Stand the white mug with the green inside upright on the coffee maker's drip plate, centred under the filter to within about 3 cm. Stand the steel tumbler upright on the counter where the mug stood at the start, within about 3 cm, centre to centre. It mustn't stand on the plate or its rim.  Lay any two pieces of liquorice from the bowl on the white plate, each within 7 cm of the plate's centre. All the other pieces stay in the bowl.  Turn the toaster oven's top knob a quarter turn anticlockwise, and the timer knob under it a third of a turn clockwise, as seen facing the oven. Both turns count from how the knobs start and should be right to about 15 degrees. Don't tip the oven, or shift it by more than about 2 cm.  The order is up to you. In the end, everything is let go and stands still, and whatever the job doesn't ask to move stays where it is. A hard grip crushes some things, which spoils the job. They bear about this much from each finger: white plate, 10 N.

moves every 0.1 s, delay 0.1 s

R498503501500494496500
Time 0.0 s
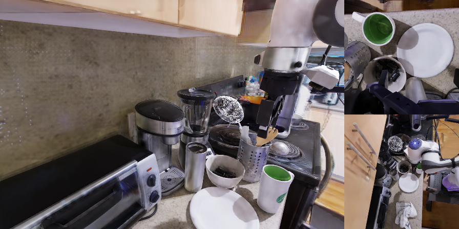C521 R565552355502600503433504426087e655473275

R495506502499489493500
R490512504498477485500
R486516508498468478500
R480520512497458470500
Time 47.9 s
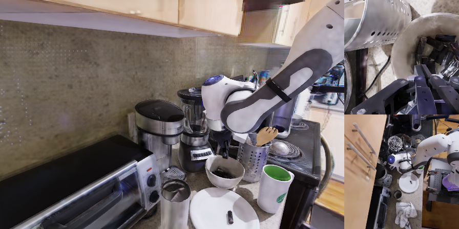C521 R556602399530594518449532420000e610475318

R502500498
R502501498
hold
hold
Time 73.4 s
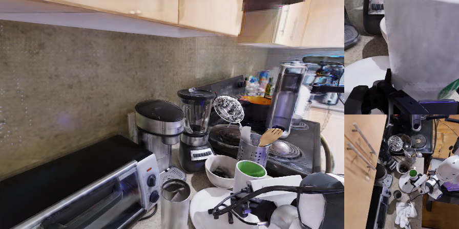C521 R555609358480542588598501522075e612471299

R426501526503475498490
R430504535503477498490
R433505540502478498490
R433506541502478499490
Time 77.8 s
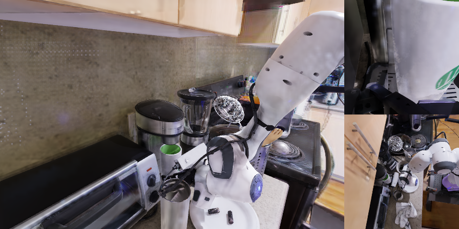C521 R498612389437540566571498570087e592486324

R557449456
R562454448499502501500
R564463438498501501500
R563470432498500501500
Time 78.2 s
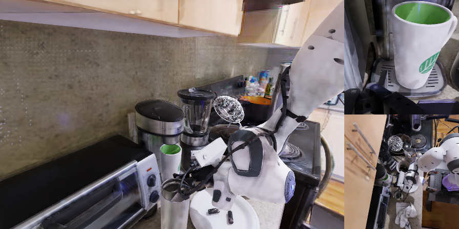C521 R509602378436540565570497571087e604476314

R554479425498498502500
R544486421499497502500
R526497420499495503500
R511505421500493503500
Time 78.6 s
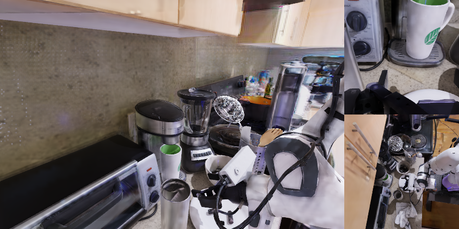C521 R522600356433543561566497575087e616470301

R495511429499492503500
R484516437499493503500
R481514453499495502500
R482514465498497502500
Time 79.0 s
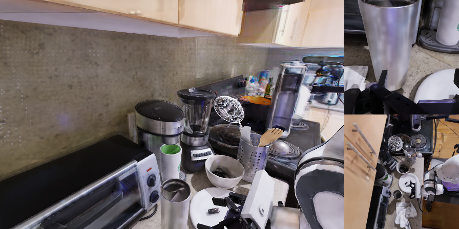C521 R520603333426542553557497582087e616469296

R488510482
R492506494498502501500
R496502501498503501500
R498499503498504501500
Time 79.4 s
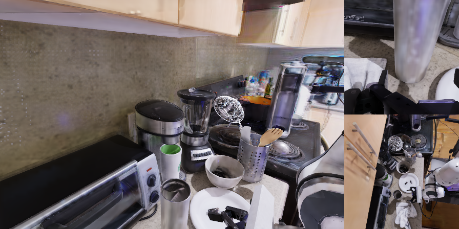C521 R516606325423542549553497585087e611471296

R499498503499504501500
R500498503499504501500
R500498502499503501500
hold
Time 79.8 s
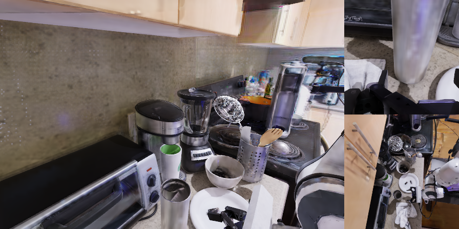C521 R516606326424542550555498584087e611471297

hold
hold
hold
hold
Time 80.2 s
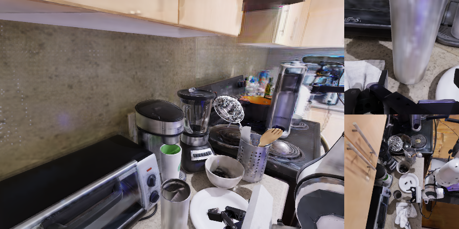C521 R516606326425542551556499583087e611471297

hold
R494505503
R489511507
R479521513
R472530518
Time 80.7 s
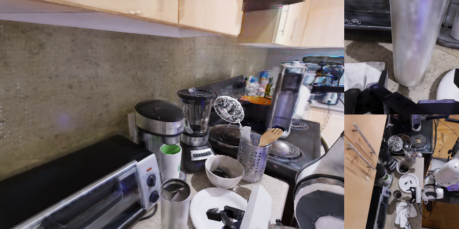C521 R515606326425541552556499583087e609471298

R466532523
R463532527
R465527526
R469521524
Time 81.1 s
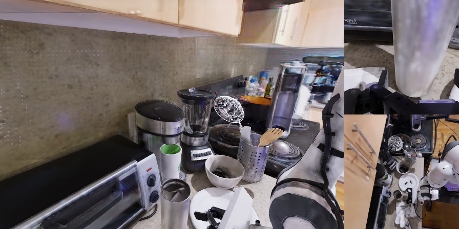C521 R506612331425541552557500582087e599476303

R474515520500497498500
R479511517501497498500
R486509513501497498500
R493508509501497497500
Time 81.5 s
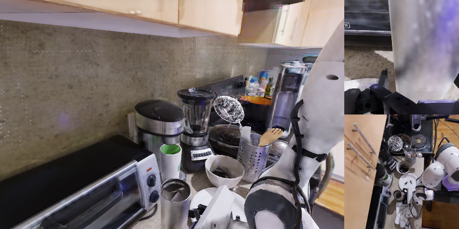C521 R499615336425540552557501582087e593480308

R497507506500497497500
R499506505500497497500
R500505505501497497460
R500505505501497497460
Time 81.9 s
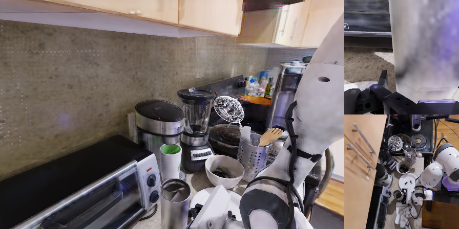C521 R497615337425540552557501582086e592480309

R501505505500498497460
R500504503500498498460
R501504501500499498460
R501504500500499498460
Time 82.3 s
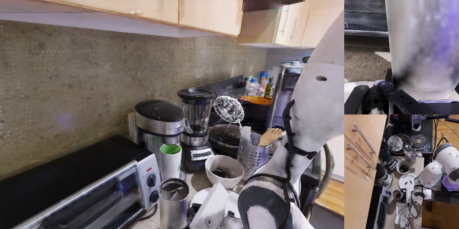C521 R497615338424540551556500583074e592481309

R502504500
R502504500
R503504500
R503504499
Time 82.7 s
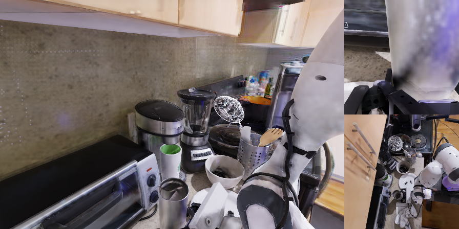C521 R497615338424541551555499583074e592480309

R503504499
R503504499
R503504499
R503504499
R503504499
R503504499
R503504499
R503504499
R506493498
R508481496
R515466494499502499490
R521451494500503500490
R533446500501510502490
R543444506503516503490
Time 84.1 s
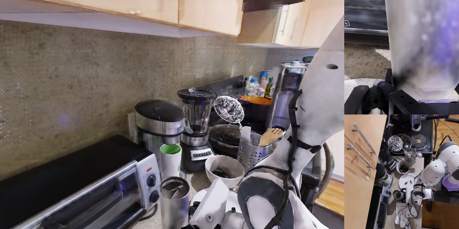C521 R499612337426545550555499583074e596478307

R561451513503524504490
R574459518503530504490
R584466523504534504490
R588470527506537504490
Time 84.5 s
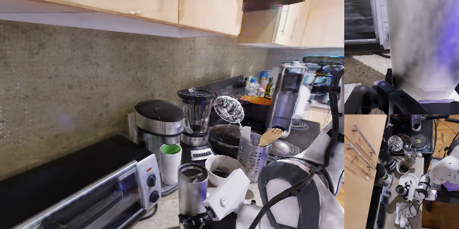C521 R514605341440547565573499568074e608472300

R590473529507538503490
R591476530507538503490
R591478531507538503490
R591479531507538502490
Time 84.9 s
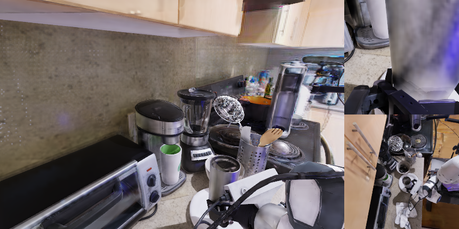C521 R538603350469546583593499535074e616469296

R591480531507539502490
R591482531506539501490
R590485531506538501490
R589488531505537501490
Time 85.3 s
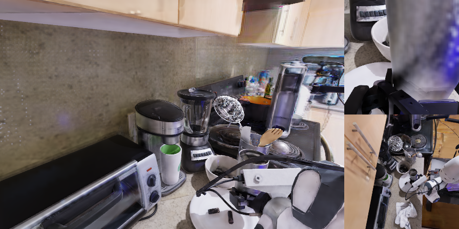C521 R562602358502545589600498498074e618469295

R580499528505531501490
R572510523505526501490
R557519516505517500490
R545525511505511499490
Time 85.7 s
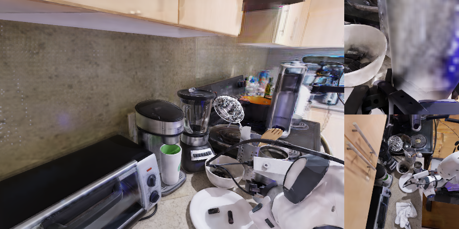C521 R582605366527545585596498470074e617469298

R528522508506506499490
R517517507506504499490
R509512507507503500490
R505508508507502500490
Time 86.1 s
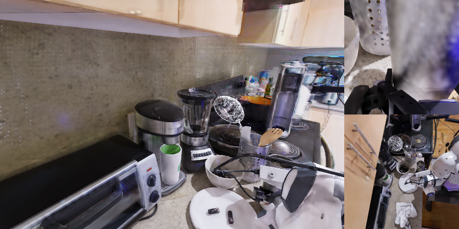C521 R590615366533545583593497465074e609472305

R504502508507501500490
R505501505505501500490
R506501502503501500490
R506501501
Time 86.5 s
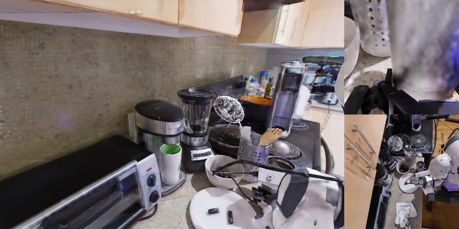C521 R590616368533543584593499464074e605474307

R506501501
R506501501
R506501501
R506501501
R506500501502501499514
R506500501502501499513
R506500501502501499513
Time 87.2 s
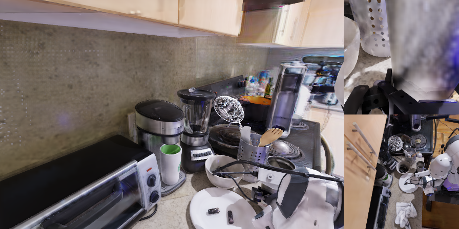C521 R590616368533543584593499464077e605474307

R506499501502501500507
R500492495503501500500
R495484488503501500500
R488475475503500500500
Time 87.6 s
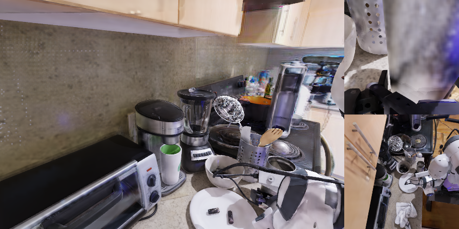C521 R590617367534543584593498464087e604474308

R484467462
R478465458503496498500
R474466459502493495500
R467470471501485489500
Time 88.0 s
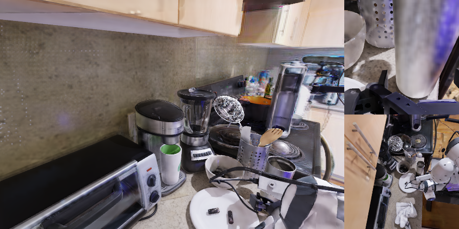C521 R584613357532542585594499465087e605473302

R461474482501478484500
R448475489501468476500
R435475492501460471500
R423475493504454466500
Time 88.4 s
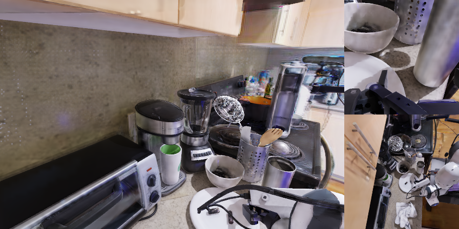C521 R571609351517540590598483489087e606472297

R418476492506451463500
R416479491510449460500
R417483490512449459500
R420489489515450458500
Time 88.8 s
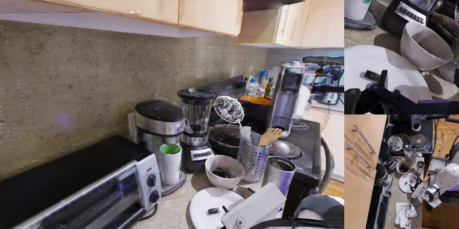C521 R545604349483534592579449534087e606472297

R423493490518451458500
R425497492521452458500
R426500493523453458500
R433501494522457462500
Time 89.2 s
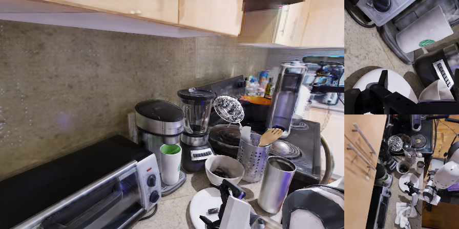C521 R521602345449532580527418550087e605473299

R438501494521460465500
R451500495517468473500
R461499495514475478500
R476499496509485486500
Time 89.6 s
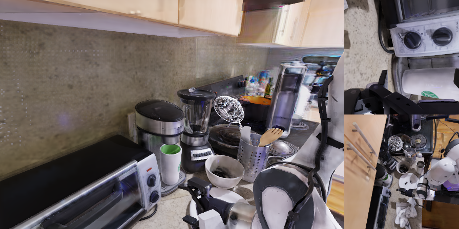C521 R504602344432537563482408534087e603474303

R487499495505491492500
R494499495502495495500
R497499496501497497500
R498498497501498498500
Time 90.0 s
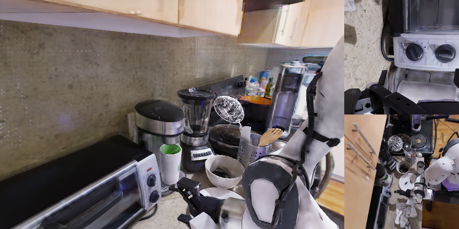C521 R499603344429539559472408528087e602475304

R498497498
R499497498
R499497499
R500497499
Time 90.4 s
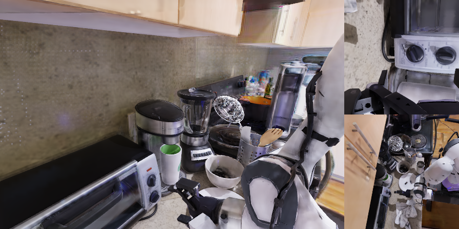C521 R499603343429540558470408527087e602475304

R501497500
R501497500
R501497500
R501497499
R501497499
R501498499
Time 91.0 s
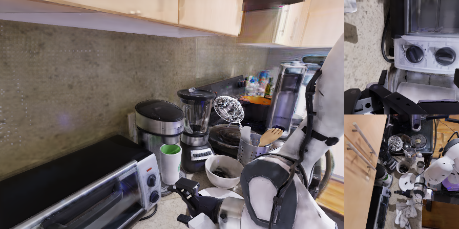C521 R499603343429540558470408527087e602475304

R502499499
R502500499
R502500499
R502500499
R496510504504500501460
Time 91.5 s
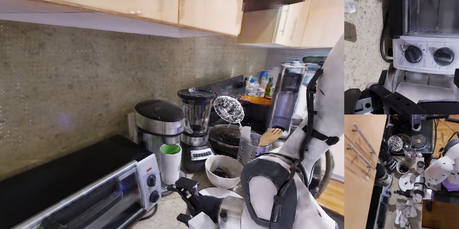C521 R499602343429540558470408526087e602474304

R489519509507499502460
R481525515508499502460
R475532519506499502460
R473528519504499501465
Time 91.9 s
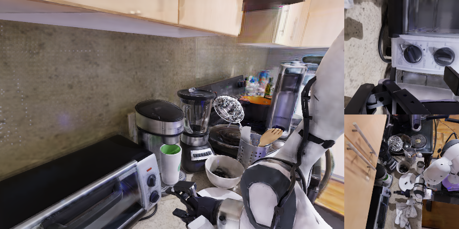C521 R497604345428536559471407521061e599476306

R474521519502500501475
R477515517501501501484
R480511514501501501493
R483509511
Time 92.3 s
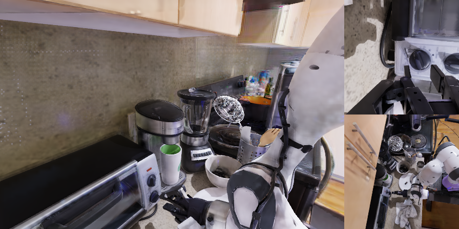C521 R492608349427535559471406520031e593480310

R485509510
R487508509
R488507509
R490508507
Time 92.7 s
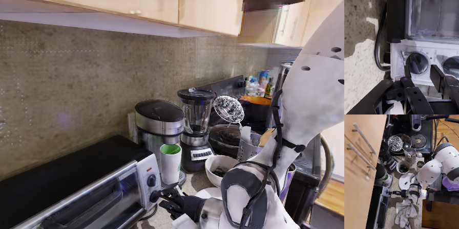C521 R489607351427534560472406519030e591481311

R492509506
R493510504
R494511504
R494511503
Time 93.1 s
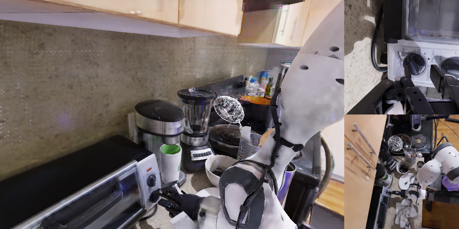C521 R488607352427533560473406519030e591481311

R494511503
R495510503
R496508502
R497504501
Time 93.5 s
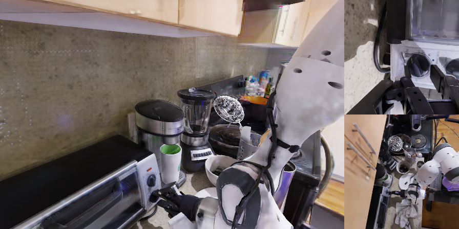C521 R488609353427534560472406519030e590483312

hold
R500498498
R501497498
R501497498
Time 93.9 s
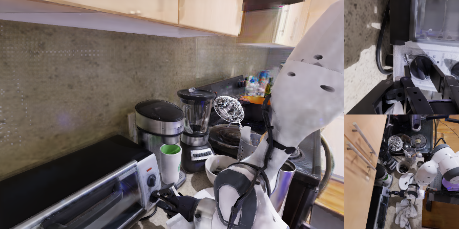C521 R487610353427534560472406519030e588484312

R501497498
R502497499
R502497500
R502497500
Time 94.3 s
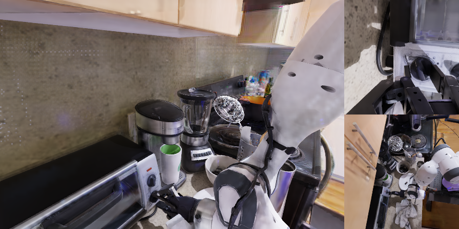C521 R487610353427534559471406519030e588484312

R502497500
R502497500
R502498500
R502498500
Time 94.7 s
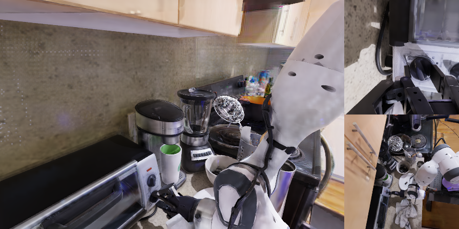C521 R486610353427534560472406519030e588483312

R502499499
R502500499
R502500499
hold
